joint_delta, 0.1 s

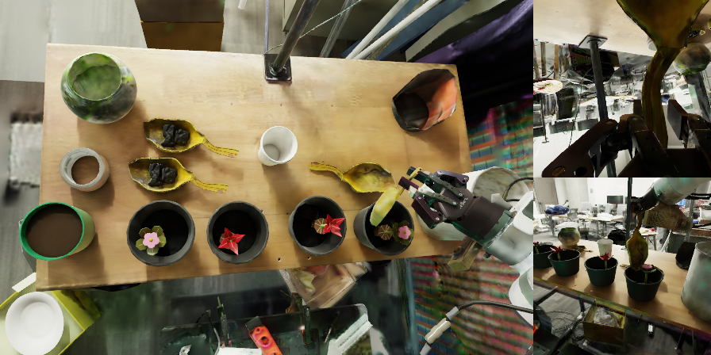R joints -12 1 -30 -123 67 106 -110, 542 -200 278, 61 64 -48, -65 74 16, 27. Camera 444 211 842, 16 -21 -97, -2 -98 21

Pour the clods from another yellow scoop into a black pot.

R501493499495500501500474
